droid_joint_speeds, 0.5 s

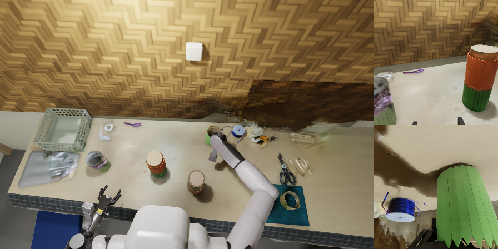R joints 66 37 -81 -70 -60 -22 59, 617 -259 98, 53 -19 -82, 35 94 1, 10. L joints 77 25 -29 -125 -35 -18 -20, 250 330 164, 92 -25 -29, -26 -97 0, 70. Camera 52 -47 1259, 48 0 -88, 3 -100 2

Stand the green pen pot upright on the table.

[-0.01, -0.01, -0.01, 0.01, -0.01, 0.01, -0.01, 1.00, 0.00, 0.00, 0.00, 0.00, 0.00, 0.00, 0.00, 0.00]
